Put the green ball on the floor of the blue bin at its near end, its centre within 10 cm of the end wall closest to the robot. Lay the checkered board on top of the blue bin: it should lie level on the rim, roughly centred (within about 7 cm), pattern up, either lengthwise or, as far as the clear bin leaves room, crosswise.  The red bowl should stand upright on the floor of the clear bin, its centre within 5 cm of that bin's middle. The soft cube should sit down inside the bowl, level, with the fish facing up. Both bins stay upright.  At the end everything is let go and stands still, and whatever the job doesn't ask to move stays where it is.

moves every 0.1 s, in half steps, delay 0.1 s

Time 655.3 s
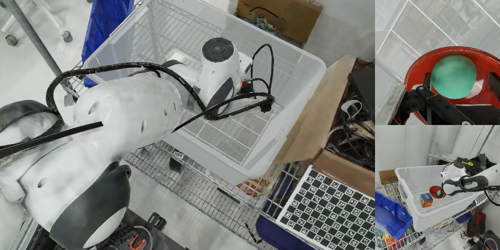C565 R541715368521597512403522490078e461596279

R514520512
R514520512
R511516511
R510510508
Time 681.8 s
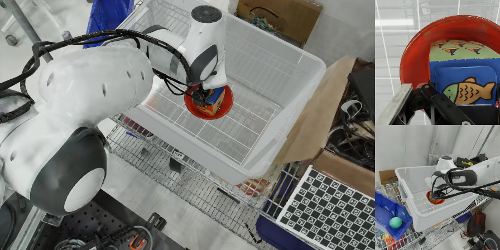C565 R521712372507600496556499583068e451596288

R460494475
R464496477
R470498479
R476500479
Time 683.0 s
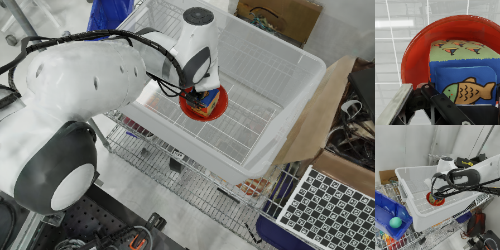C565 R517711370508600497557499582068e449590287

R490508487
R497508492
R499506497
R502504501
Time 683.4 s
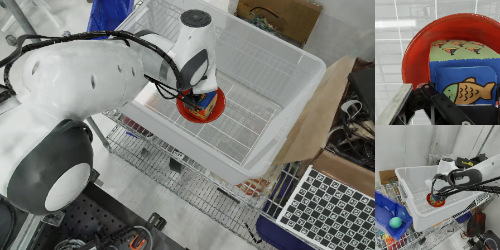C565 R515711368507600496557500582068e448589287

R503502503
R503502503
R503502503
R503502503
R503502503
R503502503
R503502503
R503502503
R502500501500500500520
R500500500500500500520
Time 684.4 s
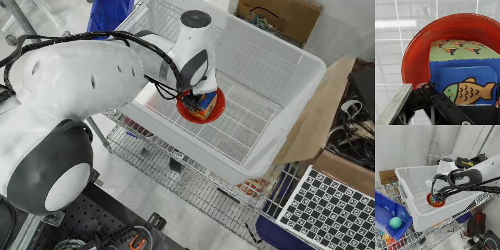C565 R515712368507600496557500582068e448589287

R500500500500500500520
R500500500500500500513
R499472502500500500505
R497446501
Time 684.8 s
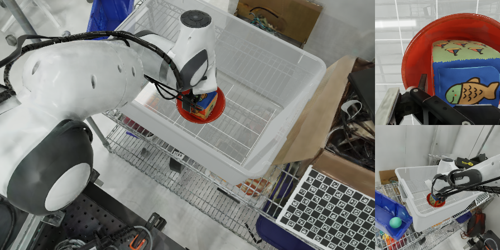C565 R515711368507600496557500582088e448588287

R494400498501500498500
R489364489499500497500
R481340473498500495500
R476332458499498493500
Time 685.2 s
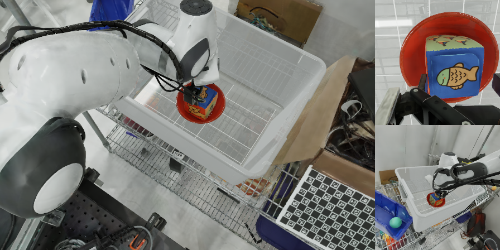C565 R517697371510600498557496582088e446581284

R477336441497498490500
R476342427496498488500
R482350413499498482500
R484356403500498478500
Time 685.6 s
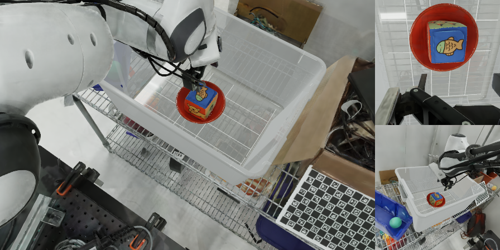C565 R518672366518598499555491583088e440565276

R488370387500496474500
R491382375501494472500
R488406359496490472500
R486426345495488474500
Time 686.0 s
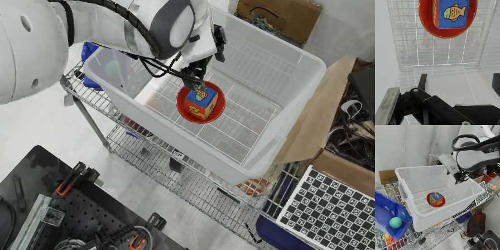C565 R522653352533594498550484585088e432551264

R482448337491484479500
R480462332489484480500
R478476331485482483500
R478486333485482483500
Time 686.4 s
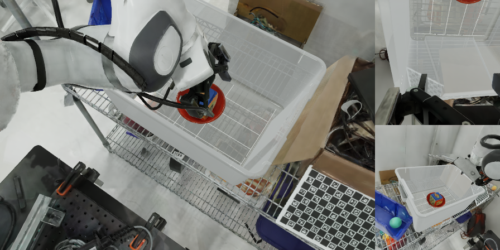C565 R524646328546589493542485590088e425541249

R477496335484480487500
R476502337484480487500
R482512339483480489500
R485518341481478488500
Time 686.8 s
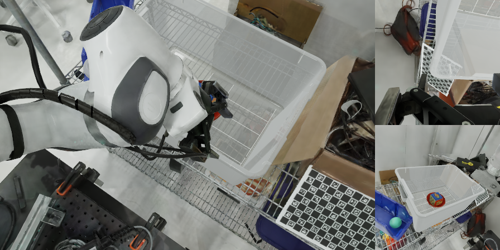C565 R525646305555583488532493594088e420536236

R499536350477474486500
R508550359475470483500
R524572382471466482500
R535588404469462481500
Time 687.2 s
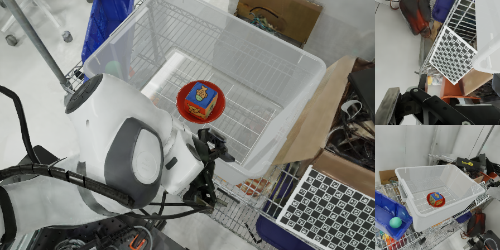C565 R528652282565574484518505598088e419535229

R550604436467460480500
R564618459466460482500
R577632486466458482500
R589640504466458482500
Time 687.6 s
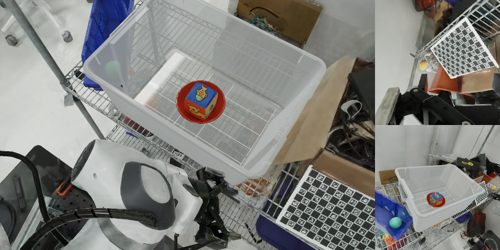C565 R535665272577563487499521598088e427539237

R599644521467458480500
R604646532465460479500
R602648546467460480500
R601648554469460481500
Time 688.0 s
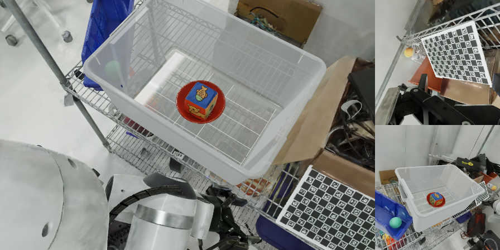C565 R547684274585552495482539590088e442550254

R593636553475466483500
R584624547478470485500
R568598539483478489500
R556574532486482492500
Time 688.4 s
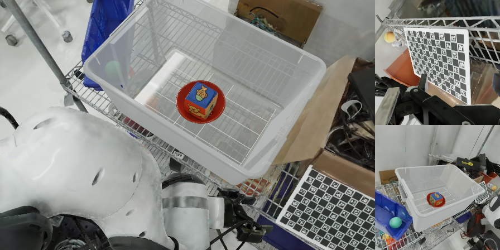C565 R558701280589545503471552581088e453565266

R538544522493490495500
R527522513497494497500
R517508507
R512502503
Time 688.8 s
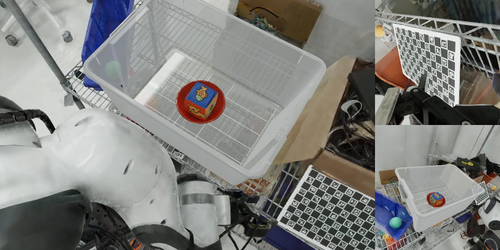C565 R561707283590543506468555578088e457572269

R508502501
R508502501
R506502500
R504502500
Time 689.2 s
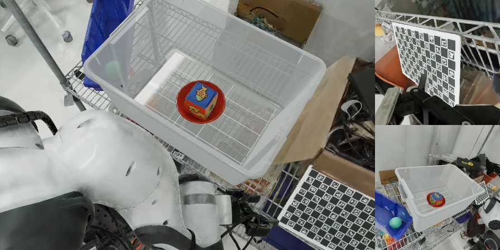C565 R562707283590543506469554578088e457573269

hold
hold
hold
hold
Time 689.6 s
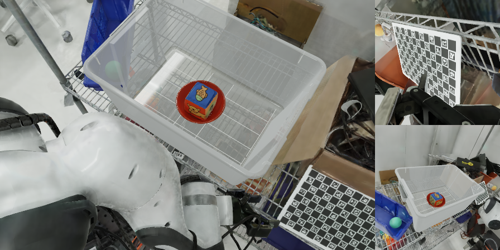C565 R563707283590543507469554578088e458573269

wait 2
R526504504499494497467
R553510509499490493467
R549512507500492494470
R556520506502492496480
